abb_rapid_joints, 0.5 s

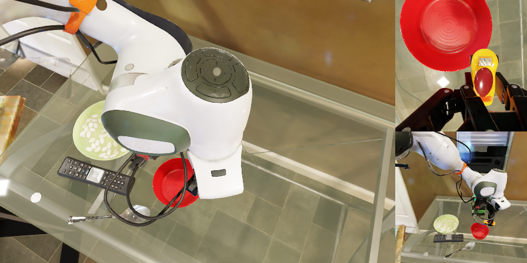R joints 14 35 -18 -99 13 134 31, 676 -24 88, 2 -1 -100, 65 76 1, 32. Camera 639 -186 633, 3 45 -89, 100 -7 0
MoveAbsJ [14.3,35.2,-18.4,-99.0,12.9,133.8,31.0], vmax, fine, tool0;
g_MoveTo 32.2;

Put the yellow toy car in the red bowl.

MoveAbsJ [15.1,24.3,-17.5,-115.5,8.9,140.8,20.7], vmax, fine, tool0;
g_MoveTo 0.0;
